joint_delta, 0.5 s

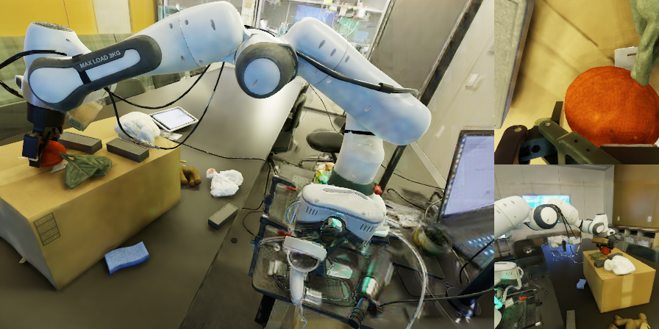R joints 21 63 -8 -53 12 132 -16, 820 261 283, 24 13 -96, -46 89 0, 85. Camera 180 661 691, 17 -84 -52, -95 -28 15

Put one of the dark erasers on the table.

R507415495415498498496500
